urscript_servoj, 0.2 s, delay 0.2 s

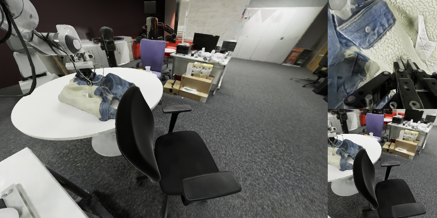R joints 21 45 18 -79 -16 122 -11, 599 419 145, -1 -1 -100, -81 59 0, 9. Camera 239 -399 513, 68 36 -63, 49 -87 3
servoj([0.3737, 0.7823, 0.3195, -1.3820, -0.2732, 2.1306, -0.1912])
rq_move(227)

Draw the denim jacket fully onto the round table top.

servoj([0.3837, 0.8075, 0.3128, -1.3601, -0.2820, 2.1471, -0.1830])
rq_move(255)
